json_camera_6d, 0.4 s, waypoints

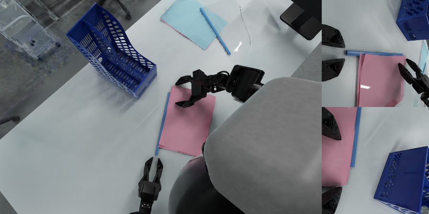R 66 -64 892, -77 15 63, 3 -96 27, 92. L -25 241 810, 16 -66 74, 98 19 -5, 21. Camera 860, 0 -22 -98
{"right": {"position": [0.066, -0.064, 0.892], "rotation": [-0.643, -0.222, -0.733, 0.030, -0.964, 0.266], "gripper": 0.092}, "left": {"position": [-0.025, 0.241, 0.810], "rotation": [0.108, -0.730, -0.675, 0.981, 0.187, -0.045], "gripper": 0.021}}

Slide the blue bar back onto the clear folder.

{"right": {"position": [0.066, -0.064, 0.892], "rotation": [-0.643, -0.225, -0.732, 0.032, -0.963, 0.267], "gripper": 0.092}, "left": {"position": [-0.026, 0.243, 0.810], "rotation": [0.120, -0.728, -0.675, 0.978, 0.203, -0.046], "gripper": 0.000}}
